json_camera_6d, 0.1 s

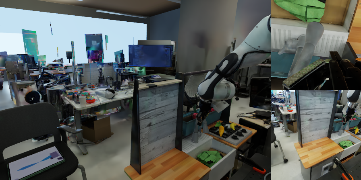R 409 214 967, -9 92 39, -72 20 -66, 0. Camera 636, 0 -97 -25
{"arm": {"position": [0.409, 0.214, 0.967], "rotation": [0.683, 0.341, -0.645, -0.724, 0.203, -0.659], "gripper": 0.000}}

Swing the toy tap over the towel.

{"arm": {"position": [0.410, 0.217, 0.969], "rotation": [0.677, 0.339, -0.654, -0.731, 0.206, -0.650], "gripper": 0.000}}
